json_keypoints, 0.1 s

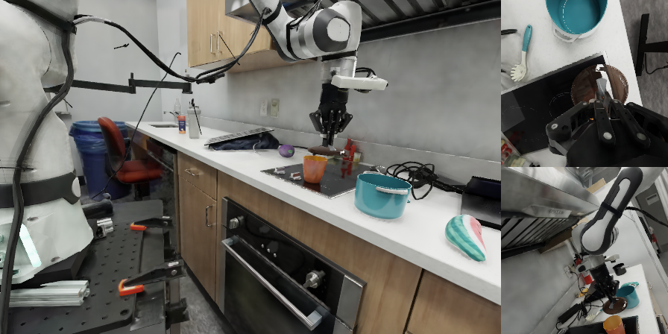R 658 56 140, 1 1 -100, -100 9 -1, 12. Camera 200 -465 233, 37 89 -26, 93 -37 5
{"arm": {"points": [656.3, 55.5, 259.8, 673.8, 54.8, 140.1, 642.2, 57.6, 139.6]}}

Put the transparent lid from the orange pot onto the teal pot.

{"arm": {"points": [661.2, 51.8, 264.0, 670.8, 51.0, 144.0, 650.7, 52.8, 144.1]}}
